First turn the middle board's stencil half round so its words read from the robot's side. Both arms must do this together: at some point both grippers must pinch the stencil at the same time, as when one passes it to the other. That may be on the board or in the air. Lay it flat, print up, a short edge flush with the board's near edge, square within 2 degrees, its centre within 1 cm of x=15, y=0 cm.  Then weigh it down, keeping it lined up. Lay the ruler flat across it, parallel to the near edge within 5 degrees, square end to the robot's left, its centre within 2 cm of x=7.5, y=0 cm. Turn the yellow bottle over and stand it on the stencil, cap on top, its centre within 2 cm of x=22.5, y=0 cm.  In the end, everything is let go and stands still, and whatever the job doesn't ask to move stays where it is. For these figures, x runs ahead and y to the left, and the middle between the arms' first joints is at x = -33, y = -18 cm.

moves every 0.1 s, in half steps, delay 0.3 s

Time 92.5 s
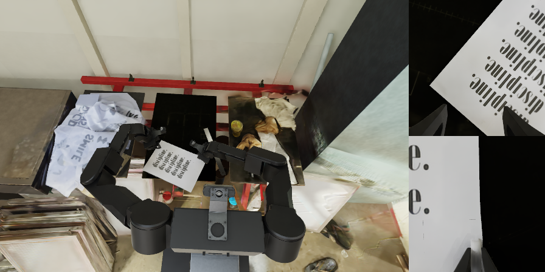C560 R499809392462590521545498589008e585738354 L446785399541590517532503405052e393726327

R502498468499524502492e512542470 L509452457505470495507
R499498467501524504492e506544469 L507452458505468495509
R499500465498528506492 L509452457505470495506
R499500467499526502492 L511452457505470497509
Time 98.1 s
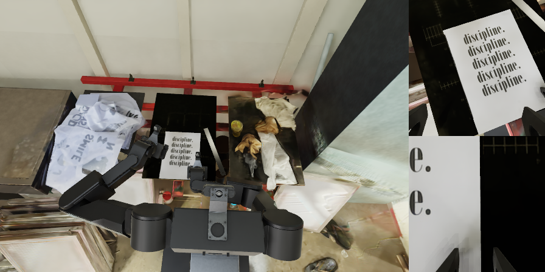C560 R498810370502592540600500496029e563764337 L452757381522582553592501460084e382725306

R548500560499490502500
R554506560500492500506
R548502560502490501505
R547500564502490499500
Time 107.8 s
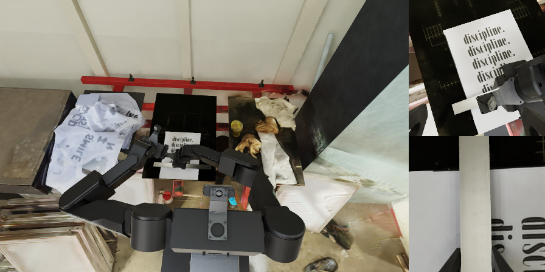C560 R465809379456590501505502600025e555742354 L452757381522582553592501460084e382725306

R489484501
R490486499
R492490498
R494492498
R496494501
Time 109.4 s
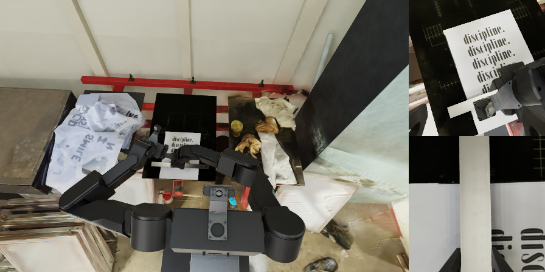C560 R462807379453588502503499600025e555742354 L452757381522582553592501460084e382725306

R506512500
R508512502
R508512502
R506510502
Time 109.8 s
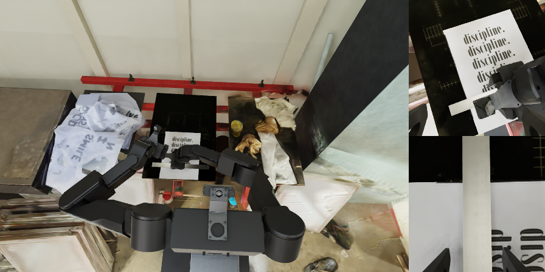C560 R462808379453588502503499600044e554742354 L452757381522582553592501460084e382725306

R502486499
R502464499
R506434500499502504500
R512408509500504506500
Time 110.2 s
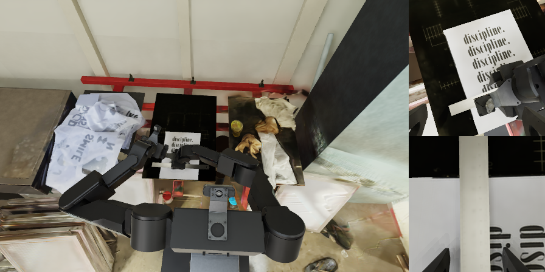C560 R463809380455590502503500600044e555741354 L452757381522582553592501460084e382725306

R544426528504512507508
R562452533504518507508
R574474526502520507500
R544484512500512506500
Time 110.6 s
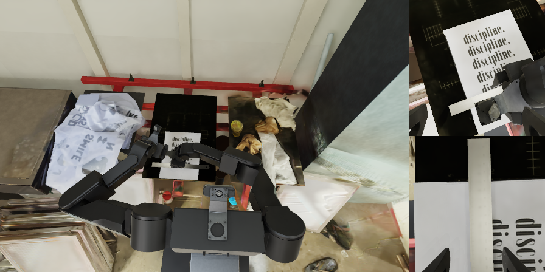C560 R464799379455589503506500600046e559740355 L452757381522582553592501460084e382725306

R540488504498510506506
R551486511498514506506
R568482518500518508500
R559492518501516504500
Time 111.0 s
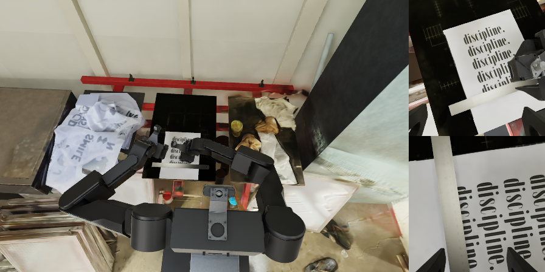C560 R476794386454588511519497598054e574740355 L452757381522582553592501460084e382725306

R553492512499514504507
R553486512500514506507
R563480519502518509500e561518473
R559494518501514504500e550516476
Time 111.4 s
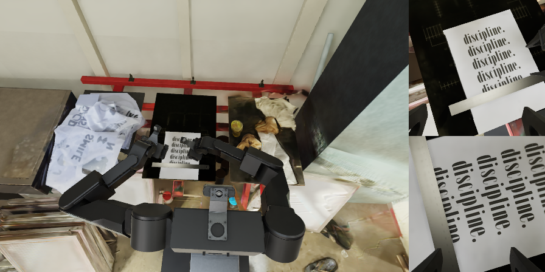C560 R487792391453587518530497595060e583742352 L452757381522582553592501460085e382725306

R554496514501514504507
R559488518501516504507
R569480520502518507500
R559490518501516502500
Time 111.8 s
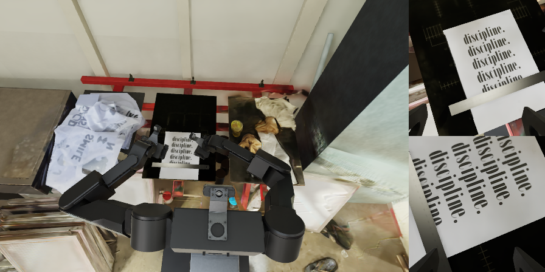C560 R497790394453585523540497592066e592743349 L452757381522582553592501460085e382725306

R554492514501514504507
R554488514502516507507
R569484520502520507500
R560492516501514502500
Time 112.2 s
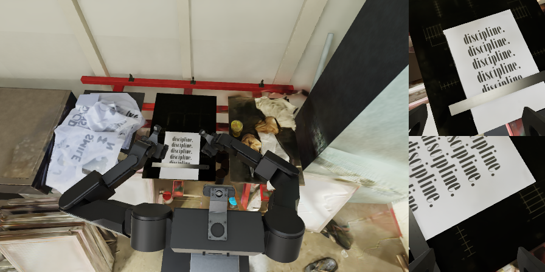C560 R508787399454584530549496587071e599743346 L452757381522582553592501460085e382725306

R554490514501514504507
R557486517500516506507e534510472
R570484519500520506500e540508467
R558494515501516504500
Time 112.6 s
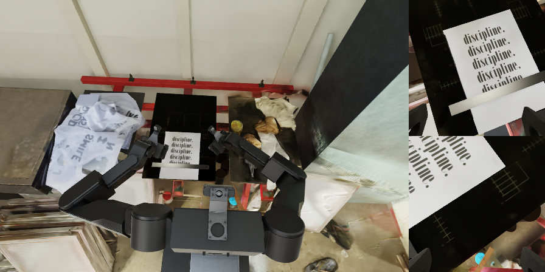C560 R519785404456582537559496580079e606743342 L452757381522582553592501460085e382725306

R554492514501514502507
R559486518501516504507
R573484521502520507500
R560492514501516504500
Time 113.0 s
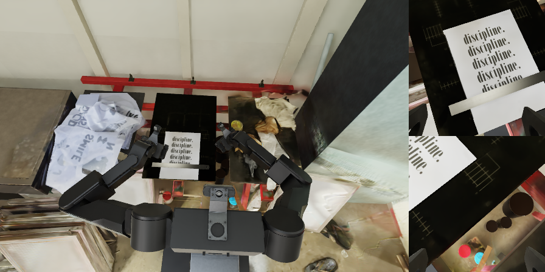C560 R529783408458580543568497573085e612743338 L452757381522582553592501460085e382725306

R553494512499514504507
R558488515500516506507
R574484524502520507500
R564494515499516504500
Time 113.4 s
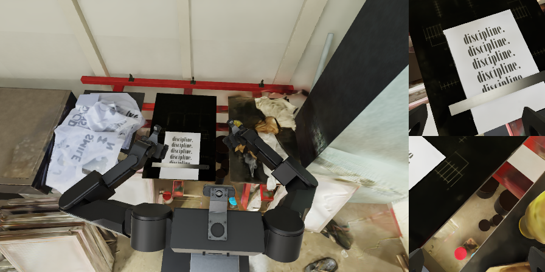C560 R540781412461579548575497566090e616742335 L452757381522582553592501460085e382725306

R549502519501516504500e510510484
R541506525503520505500e501516488
R544508528501522504500
R529506522501514504500
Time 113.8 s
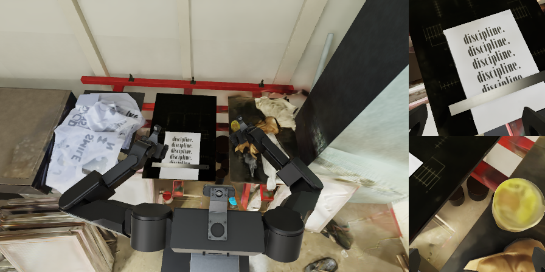C560 R550777416463576554582499557095e620741332 L452757381522582553592501460085e382725306

R517506523503512503500
R509512521503512503500
R502512517501508502500
R503512511501508502500
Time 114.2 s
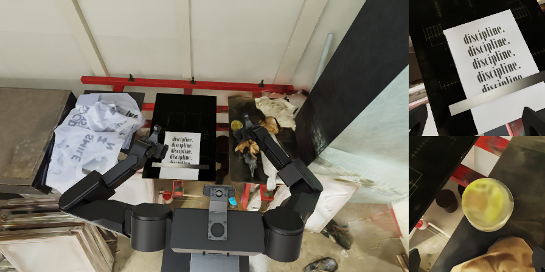C560 R557778422469574560588499547095e620743331 L452757381522582553592501460085e382725306

R509510515502508501500
R505512512501506502500
R505510514501508502500
R506508508500506500500
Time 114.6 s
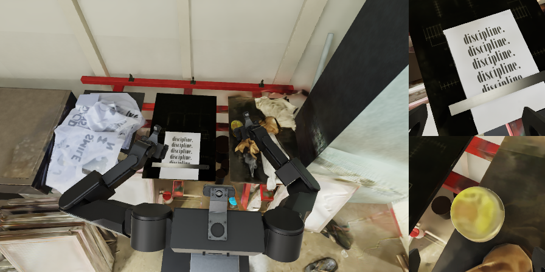C560 R557779425471572563590499543095e618744332 L452757381522582553592501460085e382725306

R503506503
R504504501
R504504501
R502504501
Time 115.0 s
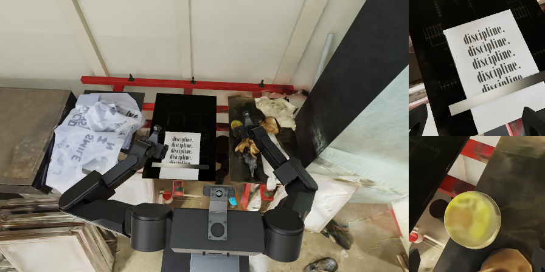C560 R557780427472571564591499540095e616745333 L452757381522582553592501460085e382725306

R504502499
R502502499
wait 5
R490522516
R477546531
R481542524
R483540524
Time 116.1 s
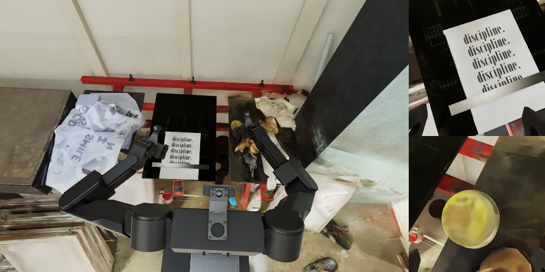C560 R557781428472570566592499540095e615746333 L452757381522582553592501460085e382725306

R484540535
R490540537
R486526527
R499506518
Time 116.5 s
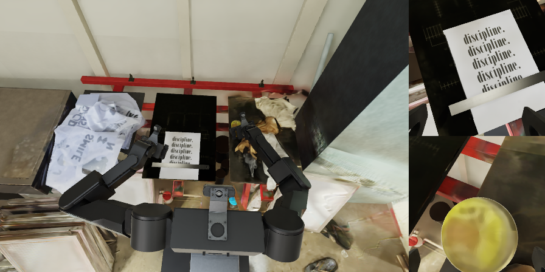C560 R553791433472571565592500539095e609748336 L452757381522582553592501460085e382725306

R507496512
R502490509502500499460
R500488508502500499460
R500490506502500501467
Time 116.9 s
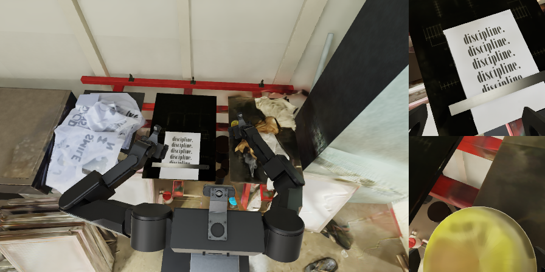C560 R551796435472572564592501539095e605748339 L452757381522582553592501460085e382725306

R499496504500500500481
R501498502500500500482
R499496502500500500482
R498496499 L508504508500494485500
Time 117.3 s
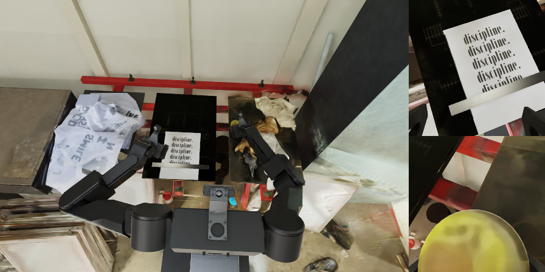C560 R552795436473571565592500539066e605747340 L452757381522582553592501460085e382725306

R496496501 L517506515499490471500
R496470499 L520512520499486467500
R496444499501500502490 L516514525497484466500
R475428500499498518490 L519512524497486466500
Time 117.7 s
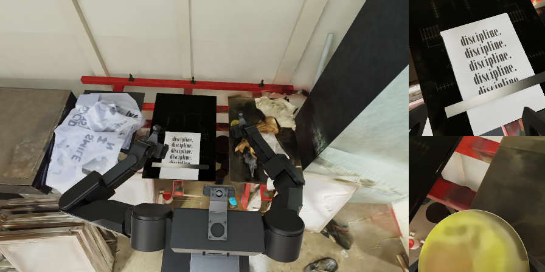C560 R552795436473571565592500539066e605747340 L454757382529579554592492462085e383727305

R463432498494500531490 L516512525499486467500
R468454498491504533490 L516512525499486465500
R456474493490504537490 L516514525499484467500
R449484490488502538490e473534491 L516514525497484466500
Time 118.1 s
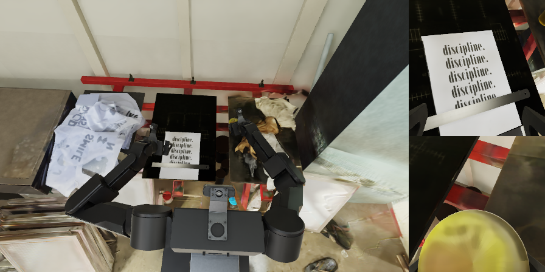C560 R547786436466571562592510539066e605746340 L458758386542571557591469471085e386735303

R442490485486500538490 L519514524497486464500
R448500484485502540490 L514514524499484467500
R459502485484504537490 L515516523497484466500
R462502488482504537490 L519514524497486464500
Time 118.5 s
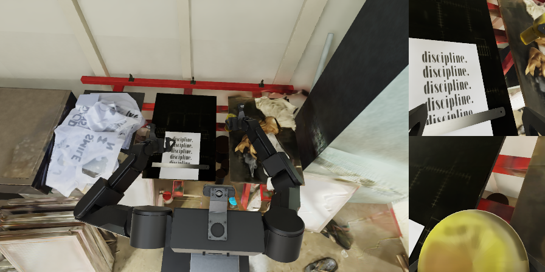C560 R538778435450564558586535536066e602749340 L462760390553559561583448479085e390745301

R456500488484504537490 L517514523497486464500
R456500488484504537490 L514516524497486464500
R455502484484502537490 L515516523497486464500
R458502487484504537490 L514518524497484466500e559560487
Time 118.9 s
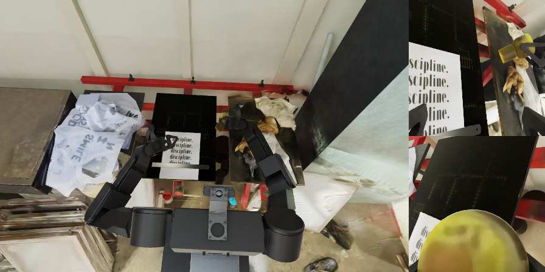C560 R529775434435555553575559530066e596754339 L466762394560545566569429487085e397755299

R458502487482504537490 L517516523497484466500e563560488
R456500486481502539490 L519514524498486462500
R457500489483502539490 L517516523497486464500
R459502489484504537490 L512520524495484465500
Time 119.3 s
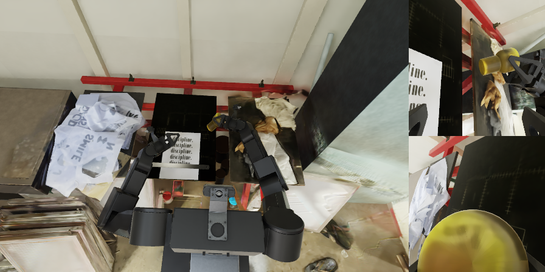C560 R520773432423541550557579523066e590758338 L470763399563531572551414492085e407765297

R458504487482504537490 L517518521495486464500
R456502486482504537490 L515518523497486464500
R460502487485502533490 L513520520496488468500
R476506489489502524490 L509518515495490478500
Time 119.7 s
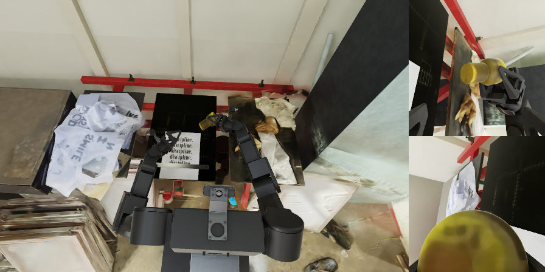C560 R512770431416527548538591515066e583762337 L473764402562517576531405496085e417773295

R484510492489502520490 L507514512495492480500
R486510492489502520490 L507510512497492479500
R480510490491502518490 L509514513497492481500
R482510491492502514490 L508516510496494482500
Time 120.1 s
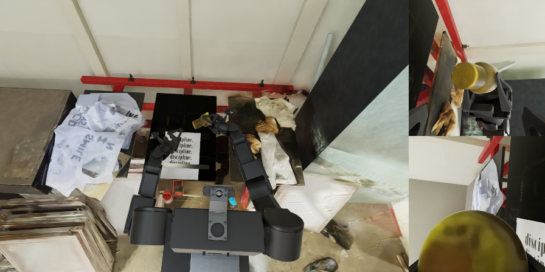C560 R505768429413512547518598507066e576765335 L476766406559505581511401498085e428779294

R486512490492500514490 L500512506498496491500
R490510491492502514490 L499510504
R488514491490502514490 L498506501
R487514488492500514490e496508493 L500506500
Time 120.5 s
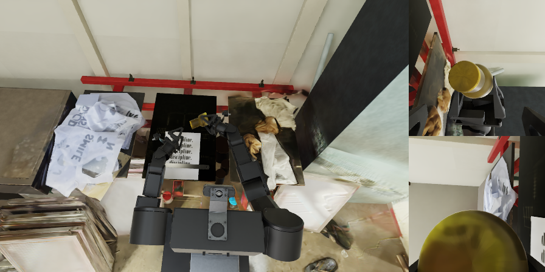C560 R501767429412506547509600504066e573767334 L477767408556500583502400499085e432781294

R492514492494500509490e501504496 L500506500
R500518494 L500506500
R505512497 L499504502
R505514497
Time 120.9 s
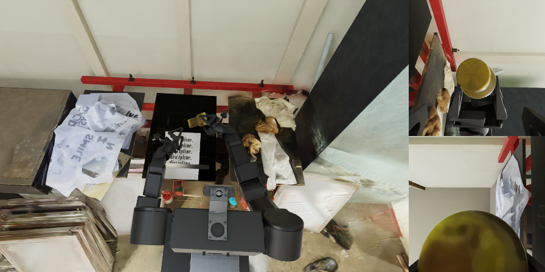C560 R499766428412500548500600501066e571767333 L477767408556500583502400499085e433781294

R503514497
R505514497
R503510497
R503508497
